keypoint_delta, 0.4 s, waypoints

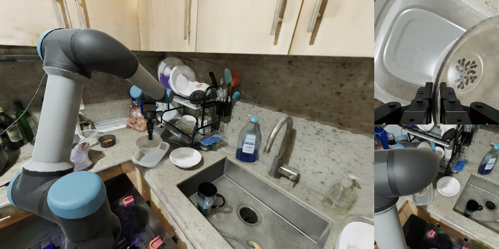R -208 473 824, 5 90 -42, 10 -43 -90, 7. Camera 579, 1 42 91, 100 -3 0

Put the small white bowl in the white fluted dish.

R500473501500498496499504507
